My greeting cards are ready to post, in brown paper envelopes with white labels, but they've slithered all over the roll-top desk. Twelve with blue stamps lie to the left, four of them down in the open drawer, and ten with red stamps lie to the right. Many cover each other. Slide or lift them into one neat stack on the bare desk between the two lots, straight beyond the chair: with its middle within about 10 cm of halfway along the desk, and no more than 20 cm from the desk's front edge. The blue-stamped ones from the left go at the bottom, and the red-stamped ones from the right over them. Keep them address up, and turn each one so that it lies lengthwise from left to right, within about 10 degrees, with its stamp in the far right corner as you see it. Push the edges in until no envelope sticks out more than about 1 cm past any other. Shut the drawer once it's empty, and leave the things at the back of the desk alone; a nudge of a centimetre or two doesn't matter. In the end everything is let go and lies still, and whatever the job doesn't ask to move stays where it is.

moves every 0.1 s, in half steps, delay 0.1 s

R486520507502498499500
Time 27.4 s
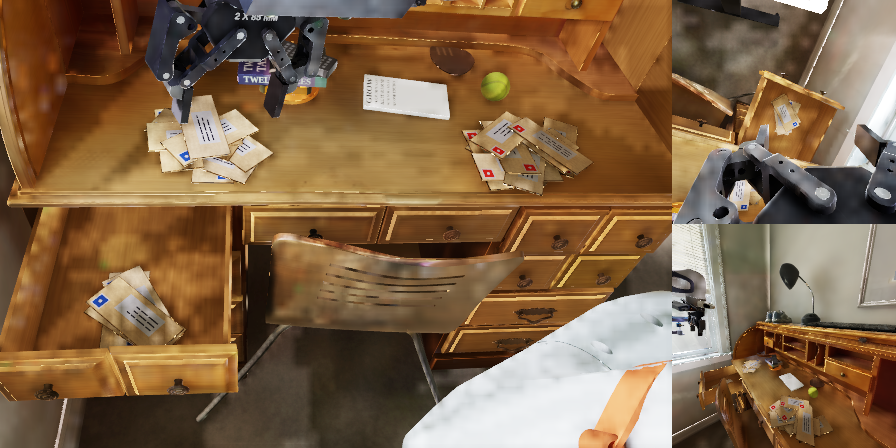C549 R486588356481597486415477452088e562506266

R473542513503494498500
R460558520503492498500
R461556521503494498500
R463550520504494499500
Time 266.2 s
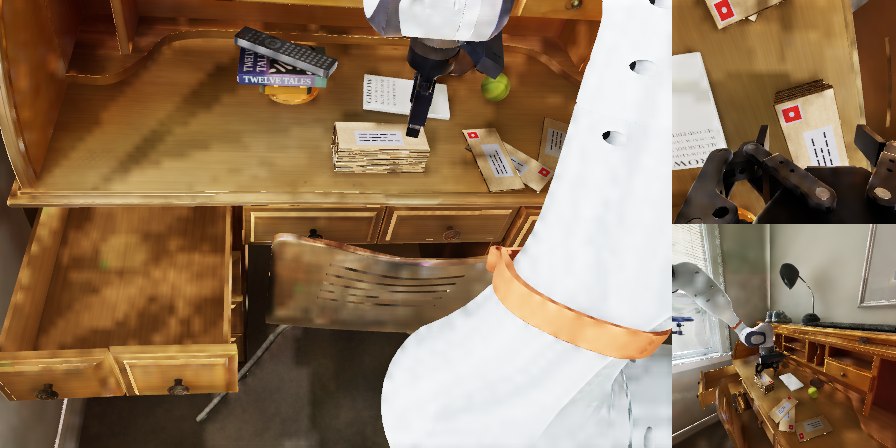C549 R554656446501600501477501403087e554526345

R542492505502536499500
R542494505502536499500
R542494505501536502500
R543494507501536502500
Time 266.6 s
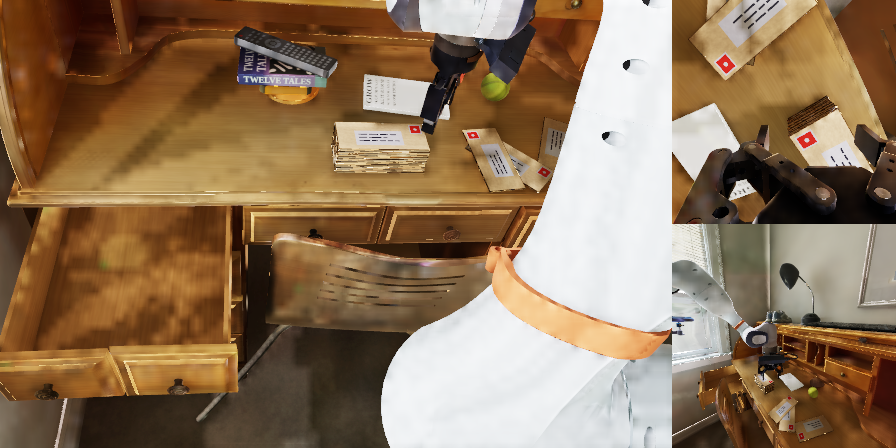C549 R565654447502600501449502414087e555526345

R545496506500536500500
R541498506500536500500
R541496506501536502500
R543494507503536501500
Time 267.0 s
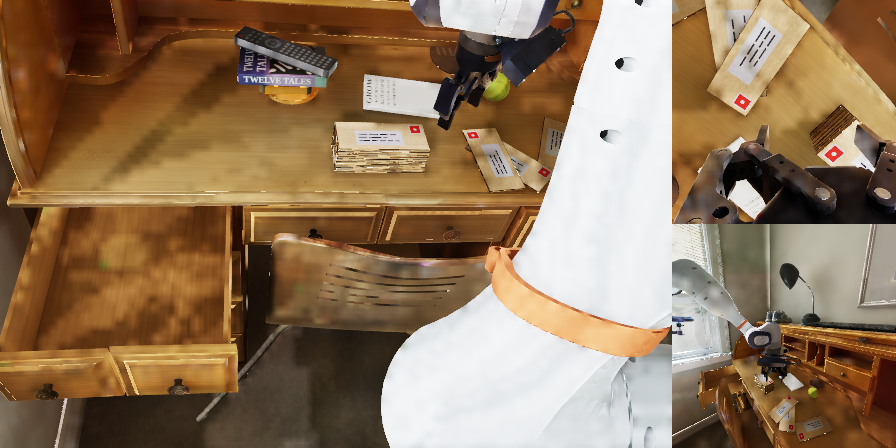C549 R573654448502600502430503429087e556527346

R545494506502536499500
R542496508500536500500
R542498508501536502500
R539496508501534502500
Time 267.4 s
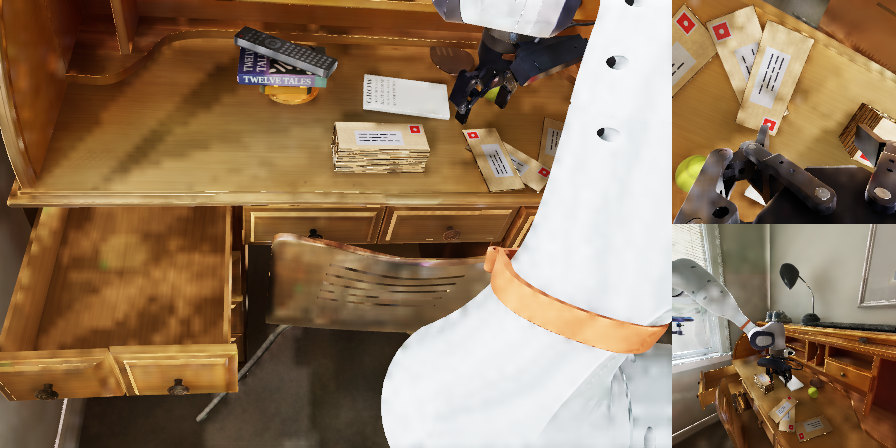C549 R584653450503600502412504454087e558528347

R532496505501528502500
R524496503500522500500
R513498501500512500500
R510498501500510500500
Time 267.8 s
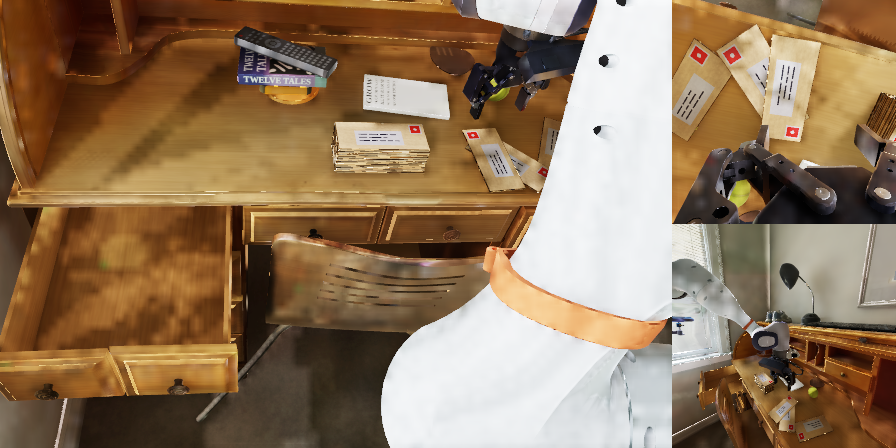C549 R590652451503600503406504467087e559529348

R509498503501512502500
R515498504501512502500
R514500503501512502500
R513498501500512500500
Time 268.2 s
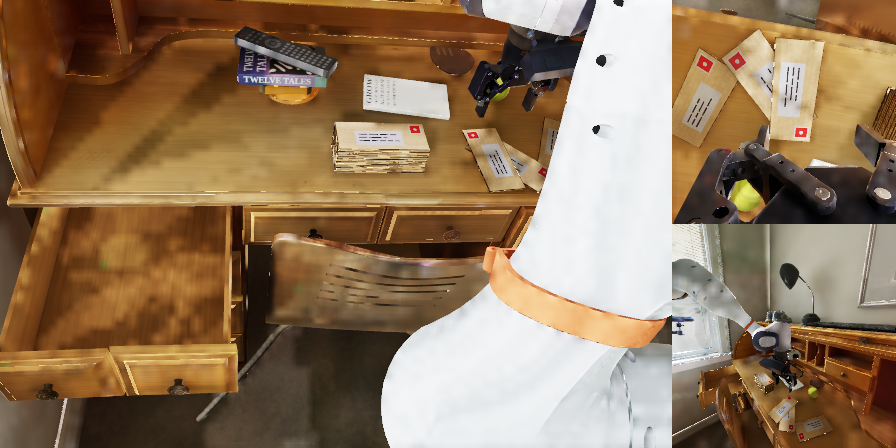C549 R593652451503600503403504476087e559530348

R513498501500512500500
R508498502500508500500
hold
hold
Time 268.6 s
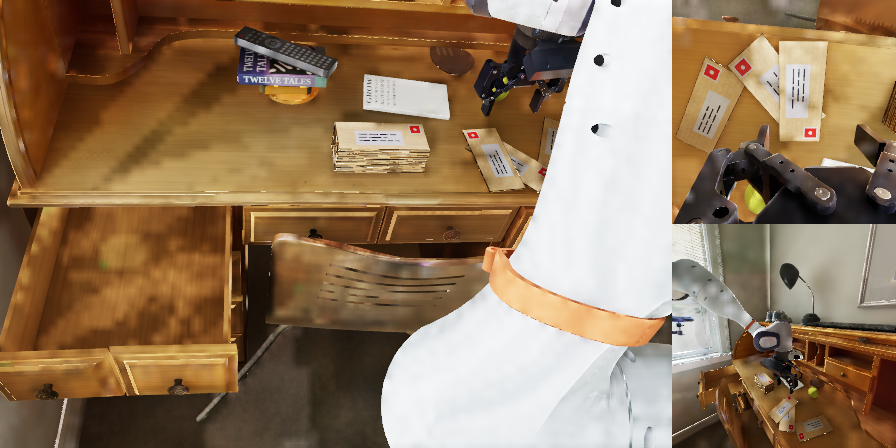C549 R595652451504600503402504481087e559530349

hold
hold
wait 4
R501522497
R503544493
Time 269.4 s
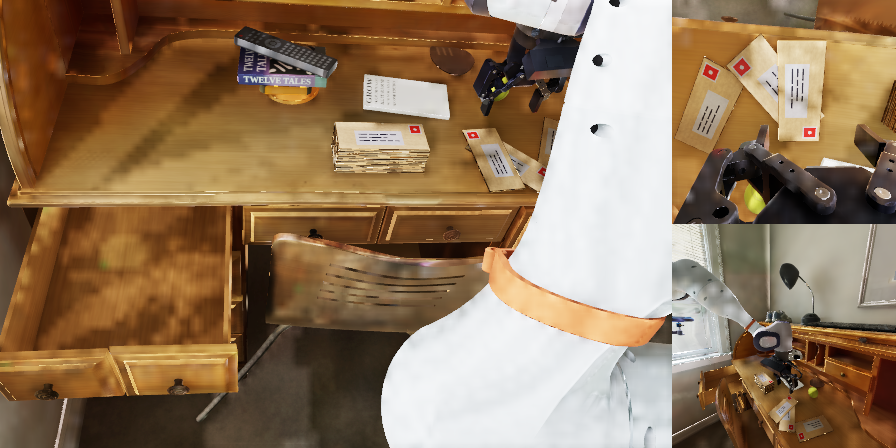C549 R594652451503600503402504482087e559531350

R504564492
R506564494
R502556496
R502554499
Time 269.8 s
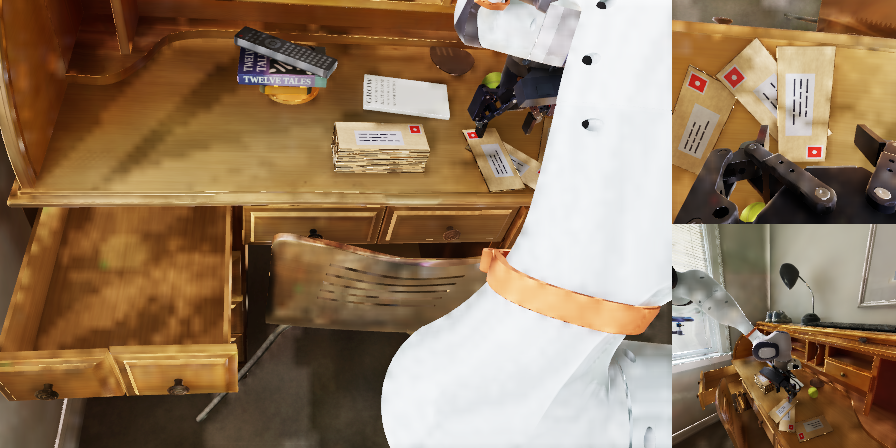C549 R595664449504600503402504482087e560535353

R500548500
R501542502
R502530503
R502526503
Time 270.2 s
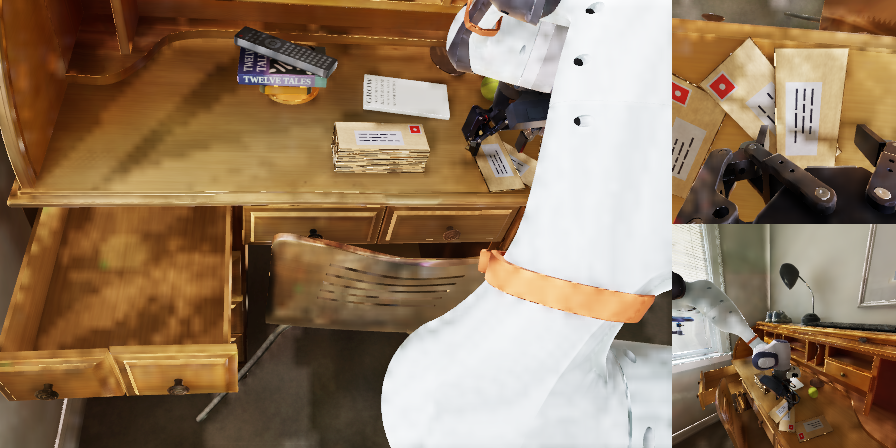C549 R596675449504600503402504482087e561540356

R501518504
R499512503
R499504503501500502495
R498500501501500502495
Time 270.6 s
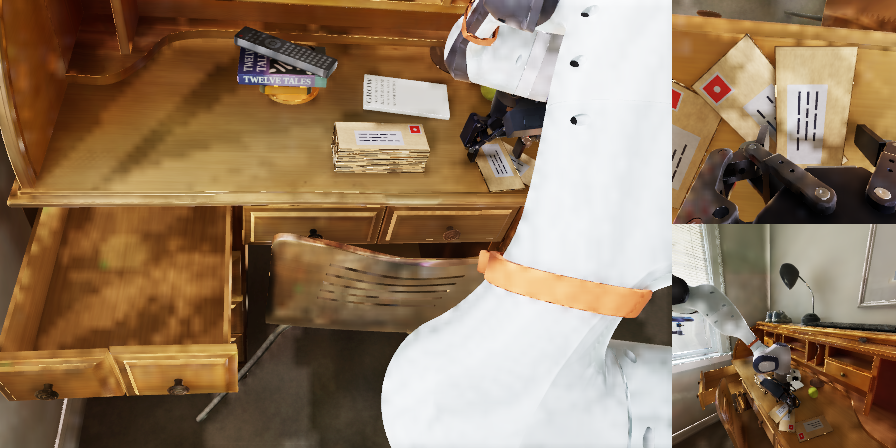C549 R596677449504600503402504482086e561542357

R498500501501498502460
R498502501501498502460
R500500500501500502461
R500500500500500500471
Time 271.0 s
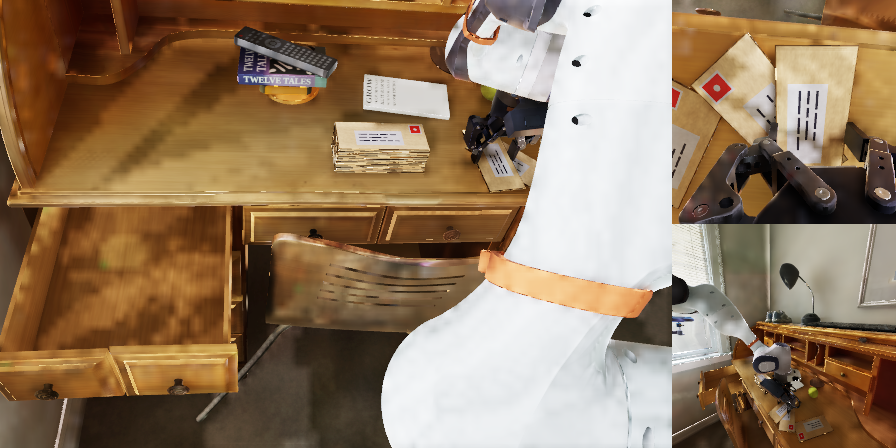C549 R596677450503600503402503482069e562542357

R499490498500500500471
R499480498500500500471
R496458498
R494444494497500502490
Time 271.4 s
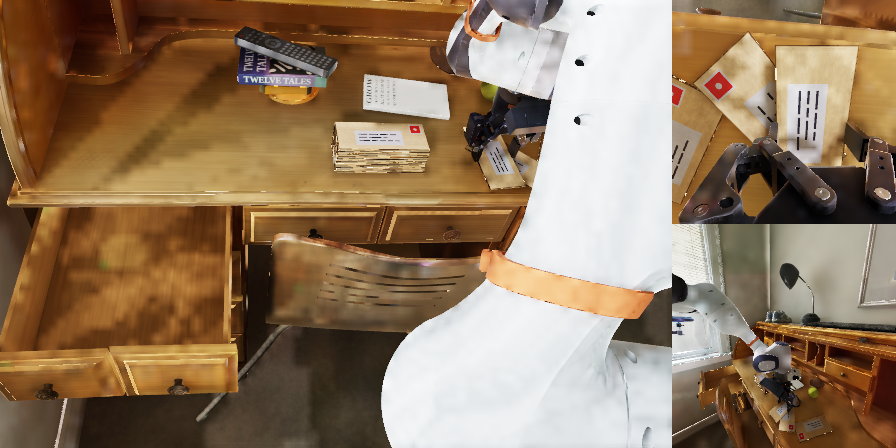C549 R596675450503600504402503481069e562541356

R486436493
R482436495494500502490
R479444495
R482450495494500502490
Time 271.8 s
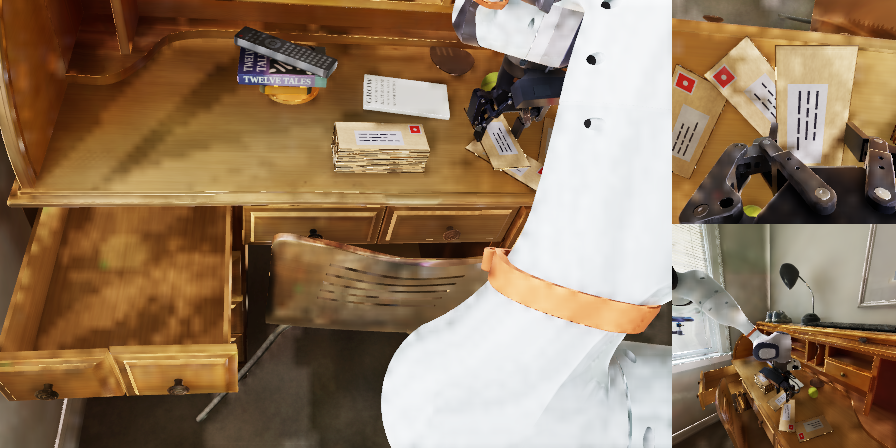C549 R591661449501600501402501481069e560534352

R493474497
R501492497
R503502501
hold
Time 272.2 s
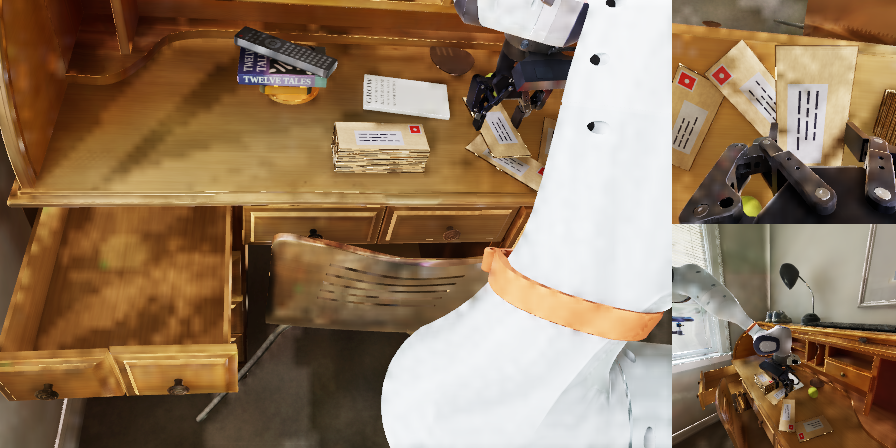C549 R590658449500600499402500481069e559532350

hold
hold
hold
hold
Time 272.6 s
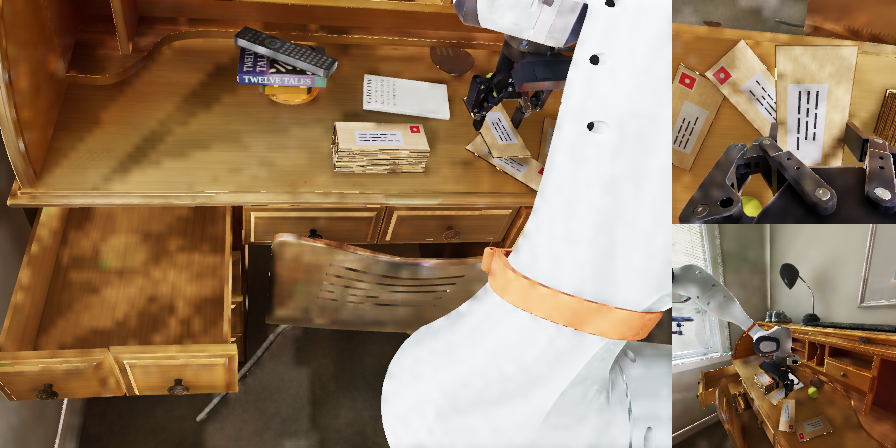C549 R591658449500600499402500481069e559532351

R502498499500548500490
R502500499500594500490
R476500497500574500490
R450502497500544500490
R442498493500538500490
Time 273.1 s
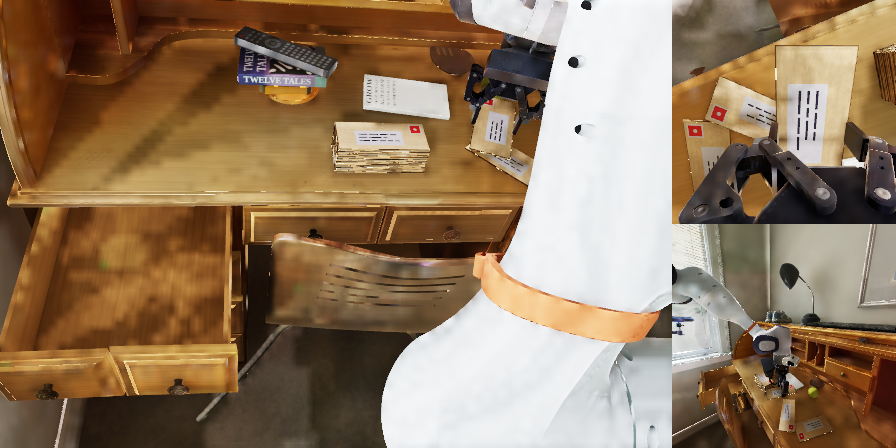C549 R586658449500600499406500534069e554532351

R448496491500538500490
R451496492500538500490
R448498494500538500490
R447498493500538500490
